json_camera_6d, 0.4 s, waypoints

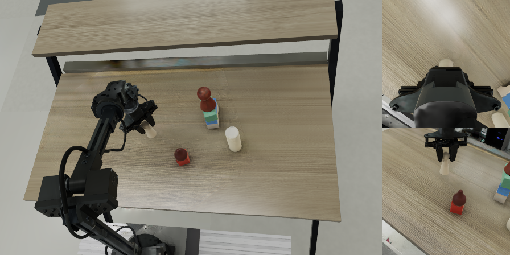R -113 -7 789, 21 44 87, 75 -65 14, 19. Camera 766, -21 -40 -89
{"arm": {"position": [-0.113, -0.007, 0.789], "rotation": [-0.627, -0.625, 0.465, 0.749, -0.648, 0.140], "gripper": 0.019}}

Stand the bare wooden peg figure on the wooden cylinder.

{"arm": {"position": [0.014, -0.024, 0.683], "rotation": [-0.258, -0.850, 0.458, 0.944, -0.323, -0.068], "gripper": 0.007}}
